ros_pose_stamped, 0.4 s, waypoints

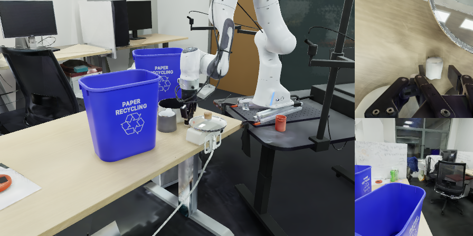R 482 85 31, 0 -1 -100, 70 72 0, 43. Camera 894 1288 593, -26 -88 -40, -96 29 -1
pose: {position: {x: 0.4818, y: 0.0853, z: 0.0314}, orientation: {x: 0.377, y: 0.926, z: -0.003, w: 0.002}}
gripper: {position: 0.0427}

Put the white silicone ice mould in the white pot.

pose: {position: {x: 0.4924, y: 0.0850, z: 0.1205}, orientation: {x: 0.151, y: 0.988, z: 0.000, w: 0.001}}
gripper: {position: 0.0255}
